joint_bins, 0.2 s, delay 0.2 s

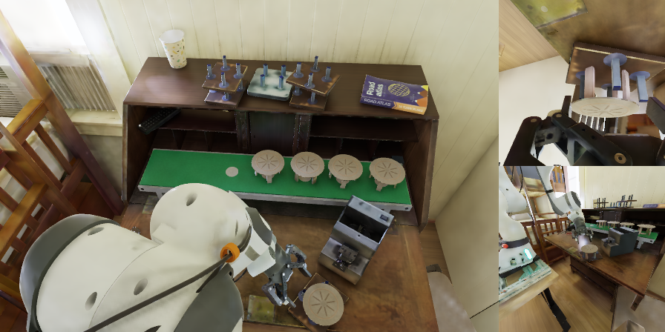R joints -71 8 40 -148 -65 126 148, 268 -319 67, -40 -55 -73, 81 -58 -1, 87. Camera -18 -202 947, 64 -1 -77, -6 -100 -4

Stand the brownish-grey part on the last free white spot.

130 128 127 128 128 129 128 254
